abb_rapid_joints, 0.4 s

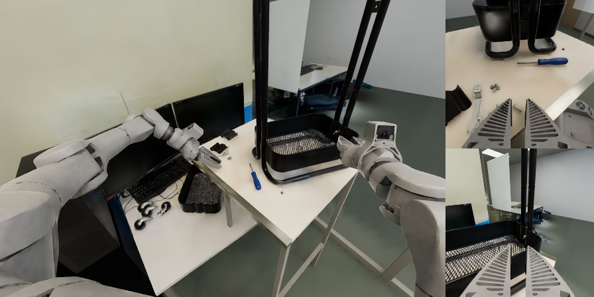R joints -58 3 -3 -150 -3 -68 -6, 617 -238 186, 96 -8 -28, -8 -100 0, 29. L joints -9 51 61 -54 -29 4 -75, 637 228 30, 16 -69 -71, -97 -24 1, 28. Base. Head 13 36. Camera 46 35 547, 79 22 -58, 20 -98 -9
T_ROB_R: MoveAbsJ [-57.8,2.9,-3.2,-149.7,-2.7,-68.3,-5.7], vmax, fine, tool0;
T_ROB_R: g_MoveTo 28.9;
T_ROB_L: MoveAbsJ [-9.2,51.3,61.3,-54.1,-29.0,4.1,-75.4], vmax, fine, tool0;
T_ROB_L: g_MoveTo 28.1;
Set_base [0.0,0.0,0.0];
Set_head [12.8,36.3];

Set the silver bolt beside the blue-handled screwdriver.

T_ROB_R: g_MoveTo 28.6;
T_ROB_L: MoveAbsJ [-9.9,51.1,62.1,-52.7,-29.3,2.9,-75.4], vmax, fine, tool0;
T_ROB_L: g_MoveTo 27.8;
